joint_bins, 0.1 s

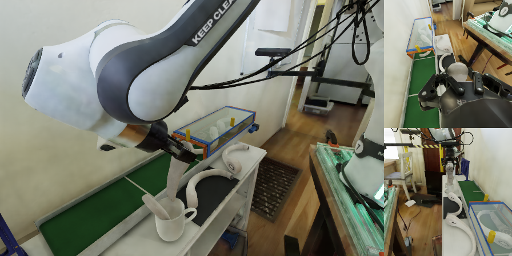R joints 23 41 12 -89 -31 84 -15, 489 185 252, -29 -68 -67, -89 45 -6, 63. Camera 318 571 514, 33 -85 -42, -93 -36 0

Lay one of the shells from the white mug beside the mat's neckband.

128 128 128 127 128 129 128 68
